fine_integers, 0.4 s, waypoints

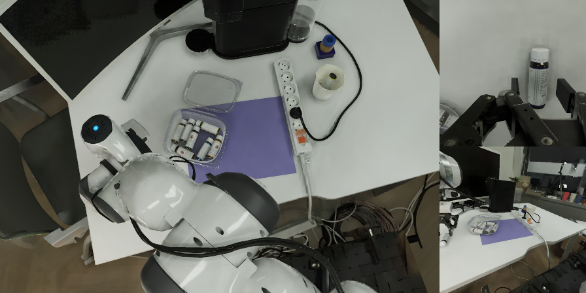R 504 343 44, 0 -2 -100, 23 97 -2, 48. Camera 182 156 1163, 28 -6 -96, -22 -97 0
50449,34269,4423,-3586,-31208,306,4829

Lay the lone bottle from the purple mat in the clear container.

51066,34976,2614,-3315,-31291,51,4818
